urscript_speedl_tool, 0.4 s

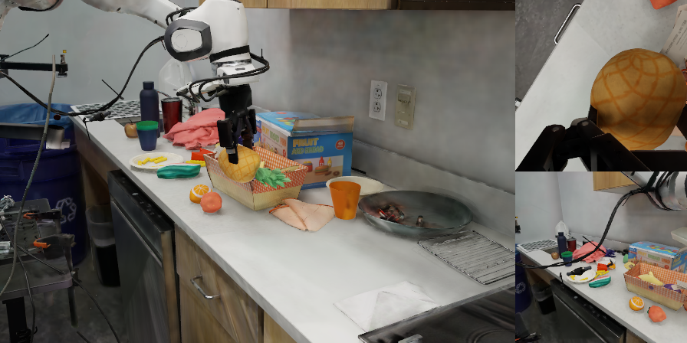R -37 331 1149, 9 100 -3, 41 -1 91, 72. Camera 508, 0 30 95, 100 0 0

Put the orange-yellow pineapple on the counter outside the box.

speedl(in_tool([-0.016, -0.007, 0.185, -0.01, 0.02, -0.02]), a=5)
rq_move(166)
